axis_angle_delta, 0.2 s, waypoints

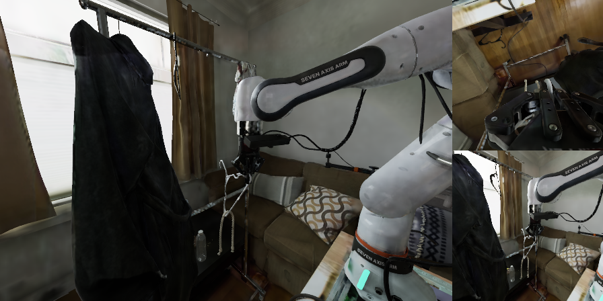R 334 259 648, 2 -3 -100, 26 97 -3, 6. Camera -32 646 862, 78 -60 -19, -61 -79 0

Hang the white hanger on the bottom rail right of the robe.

position: 0.2 -0.1 -4.3; rotation: 0.76 -0.13 -0.64 1.5; gripper: 0.0
